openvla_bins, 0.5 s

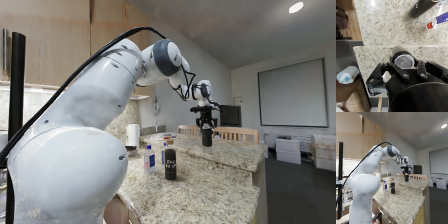R 260 140 751, 4 100 -2, -72 5 70, 67. Camera 387, -4 -100 2

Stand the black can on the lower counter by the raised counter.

128 127 128 128 128 128 78
